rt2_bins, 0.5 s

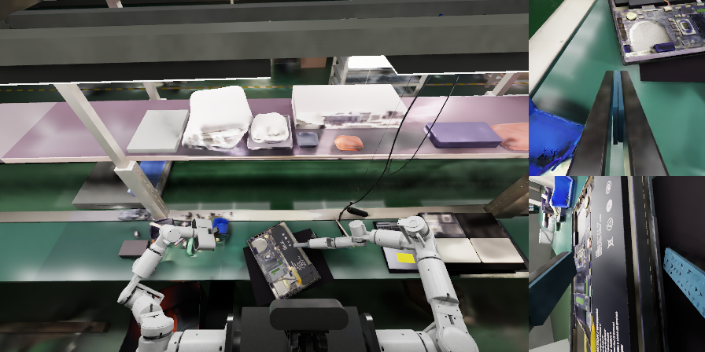R 468 -82 54, 16 84 -52, 29 -55 -79, 73. L 501 302 109, 23 -72 -65, -95 -30 0, 0. Camera -42 73 1251, 64 2 -77, 0 -100 -3

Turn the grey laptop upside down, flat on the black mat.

0 136 118 142 128 128 128 61 128 128 128 128 128 128 255
